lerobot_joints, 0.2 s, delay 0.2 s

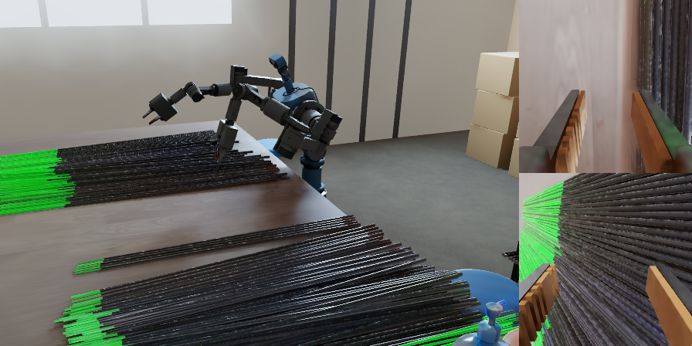R joints 28 67 -53 -123 -51 -64, 817 -370 164, 81 -5 -58, -57 -30 -77, 45. L joints -51 45 -96 -97 98 -58, 524 353 154, 31 2 -95, 11 -99 1, 23. Base. Camera 742 2208 770, -19 -92 -34, -98 20 0
{"right_j1.pos": 27.6, "right_j2.pos": 66.9, "right_j3.pos": -53.1, "right_j4.pos": -122.9, "right_j5.pos": -50.7, "right_j6.pos": -64.0, "right_grip.pos": 66, "left_j1.pos": -51.4, "left_j2.pos": 44.8, "left_j3.pos": -96.3, "left_j4.pos": -97.4, "left_j5.pos": 97.8, "left_j6.pos": -57.5, "left_grip.pos": 34, "forward.pos": 0.0, "left.pos": 0.0, "turn_left.pos": 0.0}

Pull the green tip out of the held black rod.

{"done": true}
